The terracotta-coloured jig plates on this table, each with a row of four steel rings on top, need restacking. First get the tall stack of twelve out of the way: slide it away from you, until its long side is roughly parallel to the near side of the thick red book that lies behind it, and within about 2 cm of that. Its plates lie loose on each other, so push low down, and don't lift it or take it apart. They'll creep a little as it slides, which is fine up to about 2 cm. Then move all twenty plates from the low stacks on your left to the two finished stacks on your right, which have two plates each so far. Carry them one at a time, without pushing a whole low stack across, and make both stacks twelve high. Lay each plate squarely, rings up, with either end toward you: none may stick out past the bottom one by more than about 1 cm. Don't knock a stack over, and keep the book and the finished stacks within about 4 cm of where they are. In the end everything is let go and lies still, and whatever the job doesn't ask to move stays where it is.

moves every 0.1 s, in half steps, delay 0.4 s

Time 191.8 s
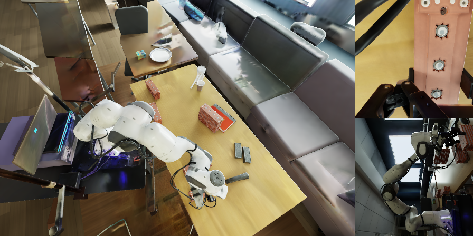C557 R544769285500600498470502595061e454637328

hold
hold
hold
hold
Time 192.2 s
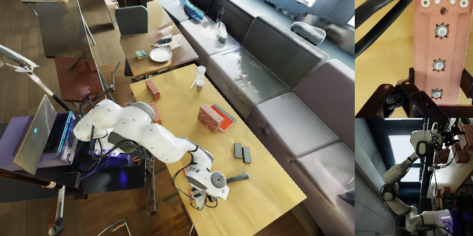C557 R544769286500600500470500595061e454638327

R497508499
R496520500
R496518500
R497516499
R500508496499498498514
R503504496498498497512
R503504496498500497512
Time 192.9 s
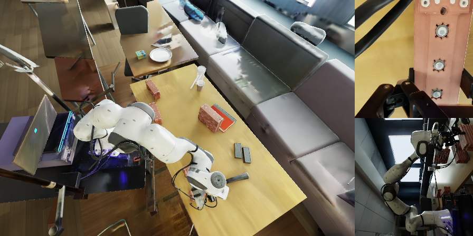C557 R544770286499600500470499595061e454638327

R503504496499500498505
R501504497
R501504497
R500504500
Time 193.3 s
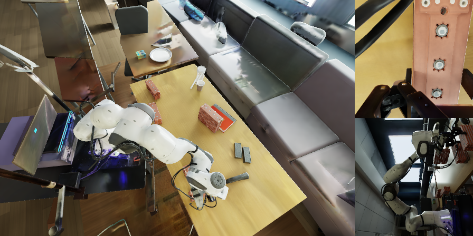C557 R544771286499600500469499595073e455639327

R500506500
R498504501
R498504501
hold
R497486504500500500517
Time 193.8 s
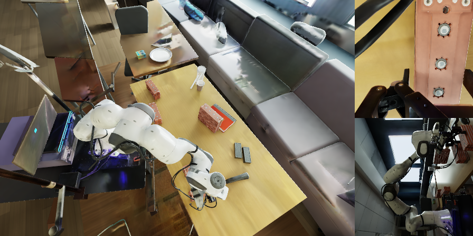C557 R544771286500600500469500595073e455639327

R497472506500500500517
R492452527500500500514
R488432548500500500505
R477428574500504500500
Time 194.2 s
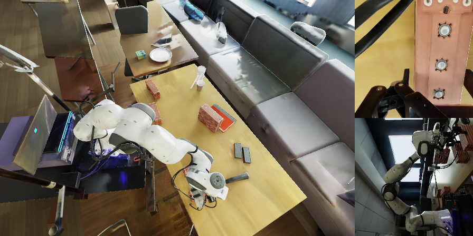C557 R544772286500600500469500595075e455639327

R466430592499510503500
R456442602499516503500
R453452604499520503500
R448460600499522503500
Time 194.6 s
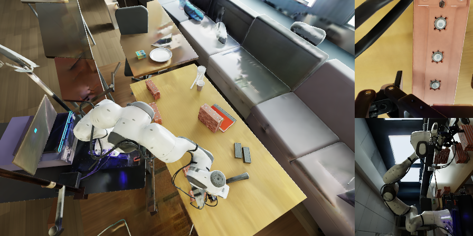C557 R545766289502600500468500595089e453635329

R446466596497524504500
R445468595497526502500
R444470593497528502500
R443472591497530502500
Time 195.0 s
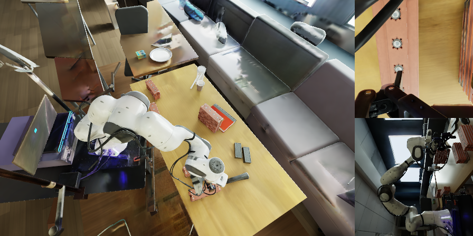C557 R543760304501600501474499597089e450627336

R441474592498530501500
R442474589498530501500
R441476588497532499500
R441478588496532500500
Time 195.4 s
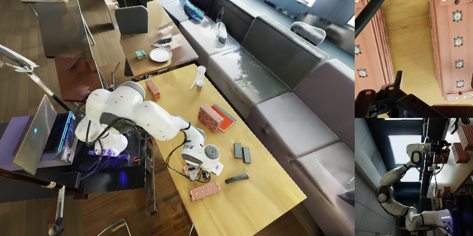C557 R539759316500600501483499598089e447622341

R440480586496534500500
R438480587498534501500
R438482587498534501500
R439482584497534499500
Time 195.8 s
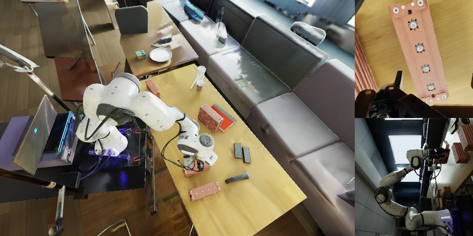C557 R532757332500600501497499600089e443616348

R438484582497536499500
R437484583497536499500
R437484581497536499500
R437486581497536499500
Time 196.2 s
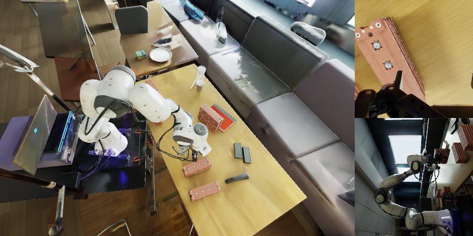C557 R526757346500600501512499599089e439613354

R436486579498538501500
R436488579498538501500
R435488577497538499500
R435488577497536499500
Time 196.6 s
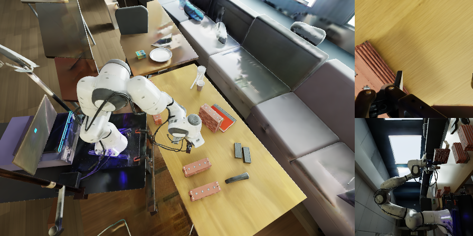C557 R519757359500600501527499596089e436610359

R434490575497536499500
R433490574497536499500
R433490574497536499500
R434492571497536499500
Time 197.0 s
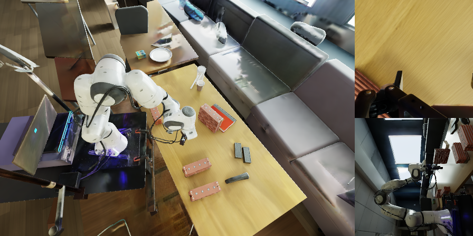C557 R512758372500600501543500590089e433608364

R432492572497534499500
R432492572497534499500
R431494570497534499500
R431494570497532499500
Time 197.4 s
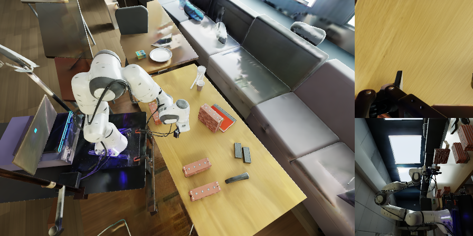C557 R503759385499600501557500582089e429607368

R431494570497532499500
R431494570496530497500
R431496570496530497500
R429496569496528497500
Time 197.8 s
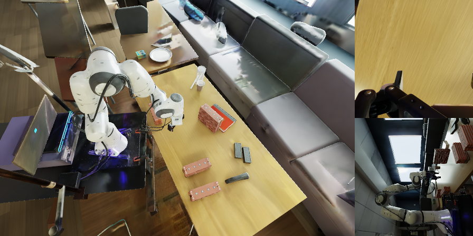C557 R495760396499600501569500572089e427606372

R430498567497528499500
R429498565497526499500
R429498565497526499500
R430500564498526497500
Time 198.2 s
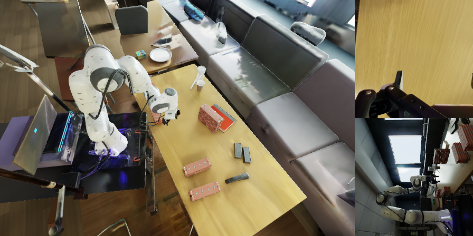C557 R486762408499600500578500562089e424605376

R428502563498524497500
R428504563497522499500
R427506561497520499500
R428508560497518499500
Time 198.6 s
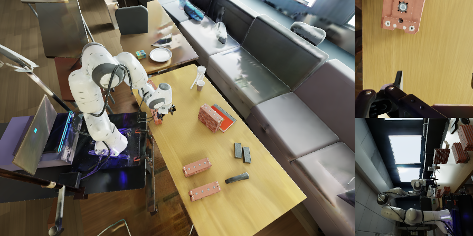C557 R476763420499600501585501552089e422605380

R433512556497516499500
R447512541497512499500
R456512531497508499500
R463510525
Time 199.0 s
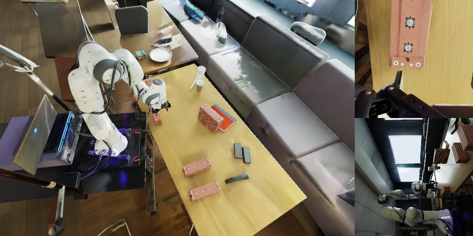C557 R466764430499600501590501544089e419605384

R467508523
R470508521
R474506519
R479506516
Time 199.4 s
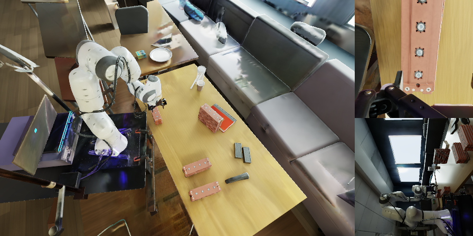C557 R458765436499600501591501541089e418606387

R480506513
R483508514
R483508514
R484506513
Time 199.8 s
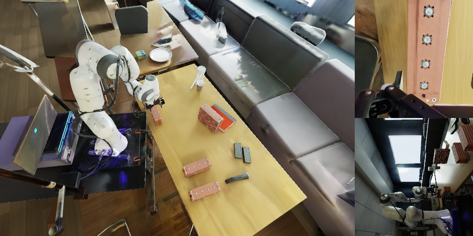C557 R455766439499600500592501540089e417607389

R488504511
R493502508
R497502506
R497500504
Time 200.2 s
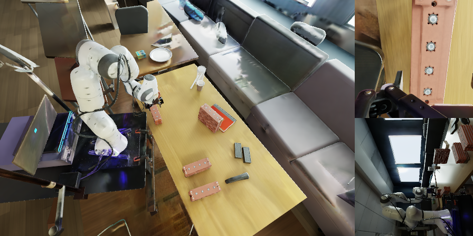C557 R452767441499600500592501540089e417607390

R497500504
hold
hold
hold
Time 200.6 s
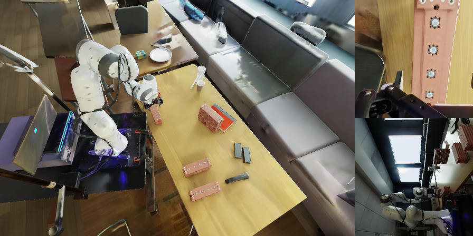C557 R452768441499600500592501540089e417607391

hold
hold
hold
hold
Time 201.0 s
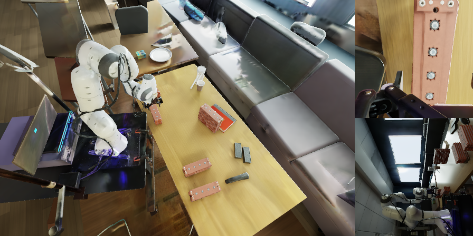C557 R451768442499600500592501539089e417607391

hold
hold
hold
R498518501
R498538501
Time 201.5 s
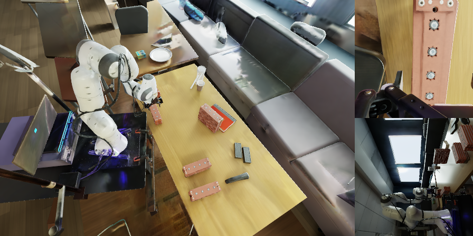C557 R452768442499600500592501539089e418608392

R498558501
R500572504
R502564508
R503550510
R504530511
R504514511505502497500
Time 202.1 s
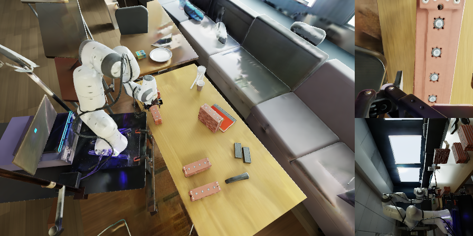C557 R451773441499600498592502540089e420610395

R503504510505502497500
R502500508505502497500
R501500506
R503500505
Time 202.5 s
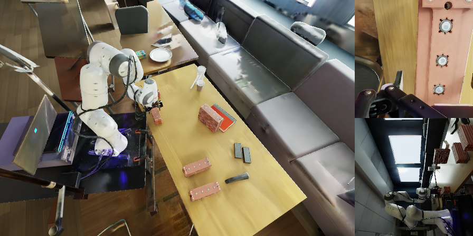C557 R451779441498600497592503539089e423614400

R502500503503500498460
R500502500502500499460
R496500497502500499460
R496500497500500500460
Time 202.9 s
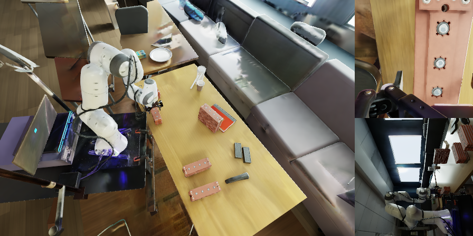C557 R451779442499600499592502539089e423615401

R496500497500500500460
R499498498500500500460
R499498498500500500460
R499498498500500500460
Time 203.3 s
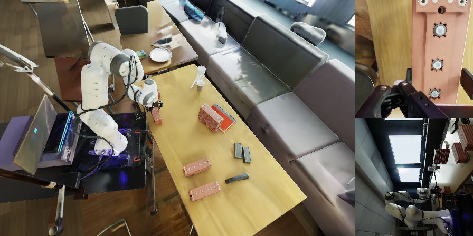C557 R451780442499600500592501539061e423615401

hold
hold
hold
hold
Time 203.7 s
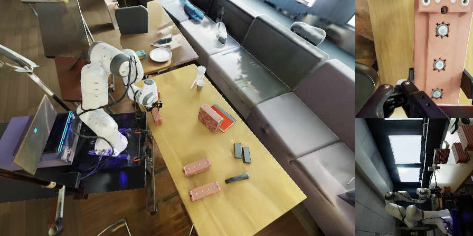C557 R451780442500600500592501539061e423614400

R499482498
R499466498
R515448482
R534432467
R551432449498496501490
R563436435498492501490
R566446429498484501490
R564454426499478503490
R562460427499474503490
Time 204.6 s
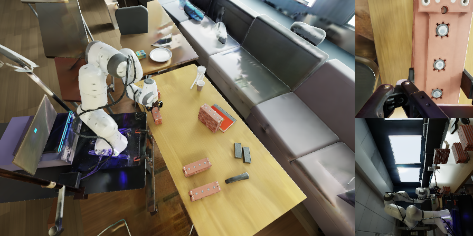C557 R455775439500600500593500538061e422612396

R562464427499470503490
R560466428499466503490
R558466431499466503490
R558468431499462503490
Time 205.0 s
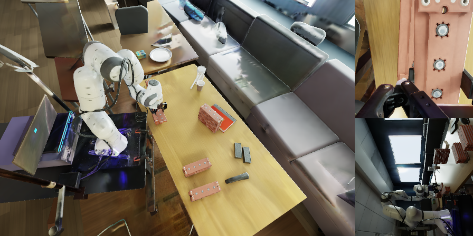C557 R465769429501600500590499544061e423608388

R558470431499460503490
R558472431499460503490
R560472430499458503490
R561474429499458503490
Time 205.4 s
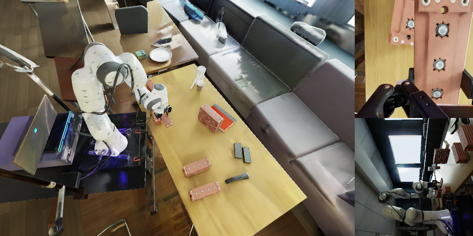C557 R475767417501600500582499557061e424607381

R561474436499460503490
R563476435499458503490
R563476435499456503490
R557478443499458503490
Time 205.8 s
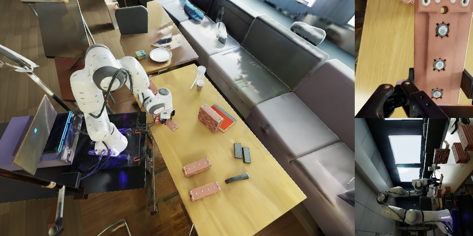C557 R483765406501600500570499572061e426606376

R560480439498458505490
R561482436498456505490
R557484443500460504490
R559488437500458504490
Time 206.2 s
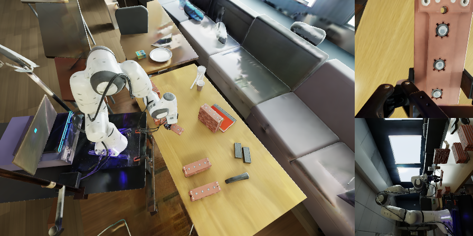C557 R491763395502600500555499584061e427606371

R560492435500456504490
R557496441500460504490
R559498437500460504490
R563498435500458504490
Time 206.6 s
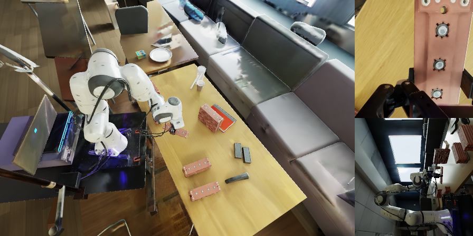C557 R498761385502600499538500593061e429606367

R560498439500458504490
R562498434502458503490
R564498430503458505490
R563500428503458505490
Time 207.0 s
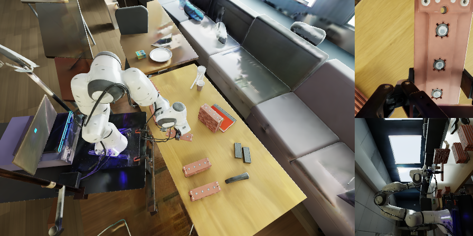C557 R505761374502600499520501598061e431607363

R564500426503460505490
R566502425502460503490
R565504427502462503490
R566506425502464503490
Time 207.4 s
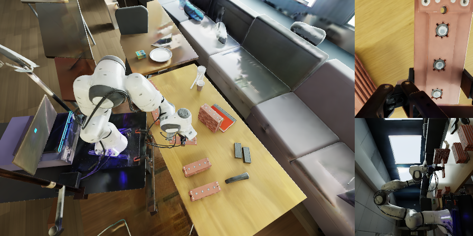C557 R512761363502600499501501600061e434609359

R565508423503466505490
R564508421503466505490
R564510421502468503490
R562512422502472503490
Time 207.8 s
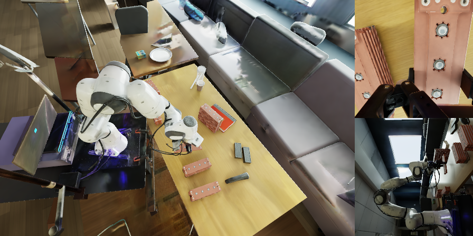C557 R519761351502600498484502599061e438612353

R549510448504478503490
R545512454505484504490
R542512461505490504490
R540512462504492503490
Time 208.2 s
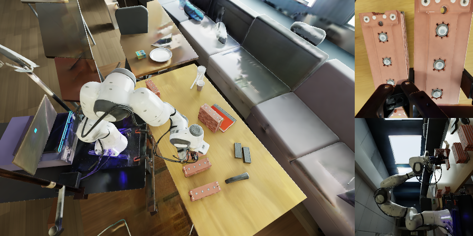C557 R526762338502600498471502596061e442615348

R535510469504492503490
R530510472504494503490
R526510476504494503490
R525510479504494503490
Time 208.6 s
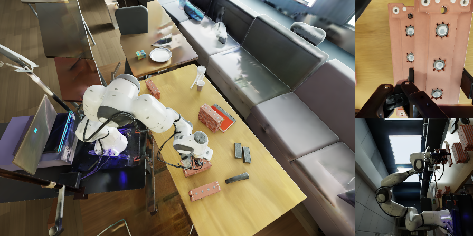C557 R530764332501600498467502595061e445618345

R523510480504494503490
R521506484502494503490
R519508485502494503490
R517510486502494503490
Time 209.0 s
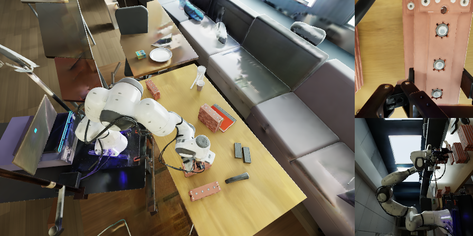C557 R532766328502600499467502594061e447621343

R516512487504494503490
R514508488504494503490
R515504490504494503490
R514500492
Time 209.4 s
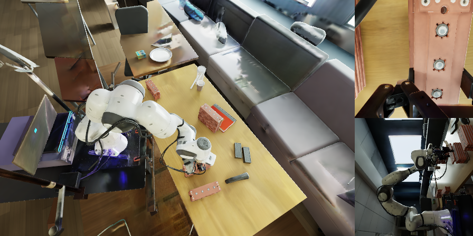C557 R533768326501600499467502594061e448623342

R515498494
R514496497
R514496497
R512498498
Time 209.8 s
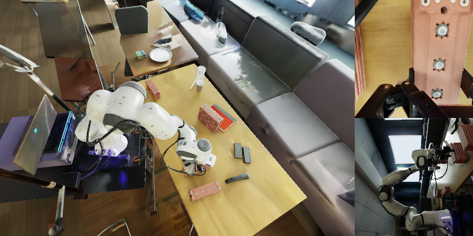C557 R533769325501600499466501594061e449624341

R509500500
R504500503
R500502504
R498500505
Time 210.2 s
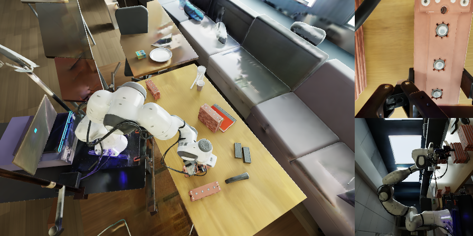C557 R535769325500600499465501593061e449624341

R498498505
hold
hold
hold
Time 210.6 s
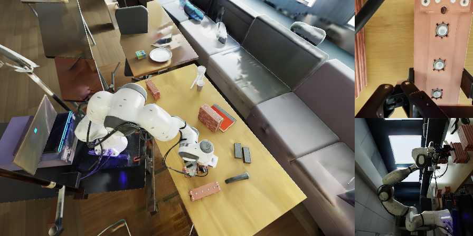C557 R535769324500600500464500593061e450625340

hold
R497504499
R497512499
R497516499
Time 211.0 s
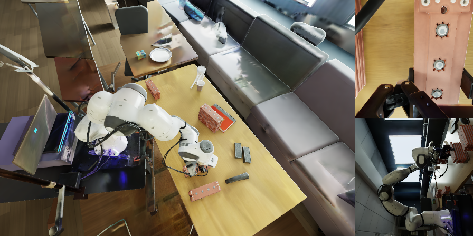C557 R535769325500600500464500593061e450625340

R497520499
R499516498
R501512497
R504508495496502497514
R504506495496502497512
R506504494498502497512
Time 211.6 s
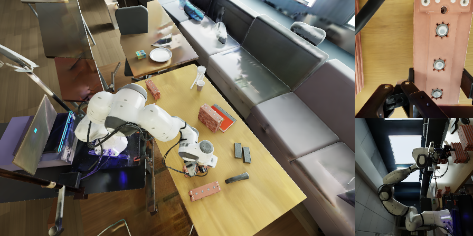C557 R535771325499600501464499593061e450625340

R504506495496502497505
R504506495
R503506498
R501506502
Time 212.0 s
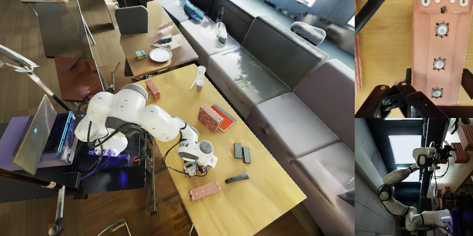C557 R535771325499600501464499593074e450626340

R501506502
R498504501
hold
hold
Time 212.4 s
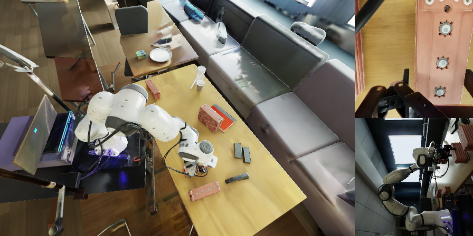C557 R535771325500600500464500593073e451626340

R498486501500498500516
R497472504500498500516
R489450522500498500514
R480430538
